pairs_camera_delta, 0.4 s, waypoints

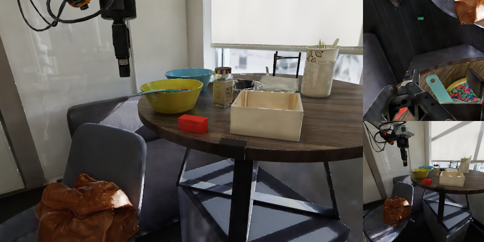R -130 -112 529, 3 95 31, -20 -30 93, 67. Camera 207, -5 -93 -37

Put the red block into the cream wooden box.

position x=+100 y=+18 z=-39 rotation rx=+3.3 ry=+30.0 rz=+10.3 grip=-14
